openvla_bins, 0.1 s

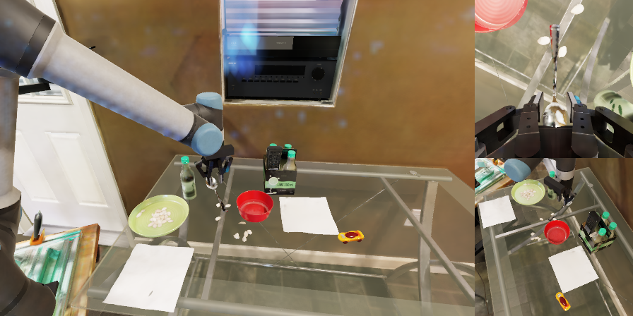R -79 76 824, 1 87 50, -93 20 -32, 30. Camera 549, -1 -86 -50

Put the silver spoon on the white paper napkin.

128 131 130 128 128 128 90
